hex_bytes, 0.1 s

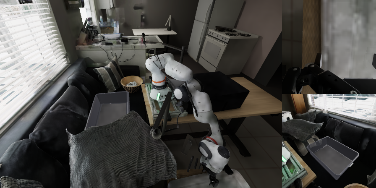R 480 1061 416, 0 100 -2, 16 -2 -99, 87. Camera 1078, 0 59 81, 100 0 0

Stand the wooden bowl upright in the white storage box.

8397E26D080480A7E100B
